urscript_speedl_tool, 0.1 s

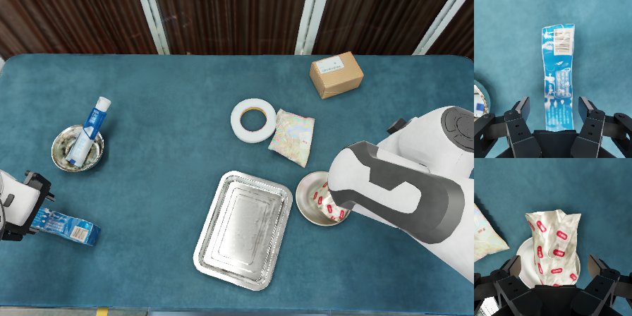R 254 733 238, -11 99 11, 70 16 -70, 85. L -433 737 170, 1 100 2, -31 2 -95, 62. Camera 831, -1 93 37, 100 1 0

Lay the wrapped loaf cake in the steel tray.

speedl(in_tool([0.000, 0.000, 0.000, 0.00, 0.00, 0.00]), a=5) # right
rq_move(0) # right
speedl(in_tool([0.002, 0.000, -0.005, -0.01, -0.02, -0.01]), a=5) # left
rq_move(70) # left
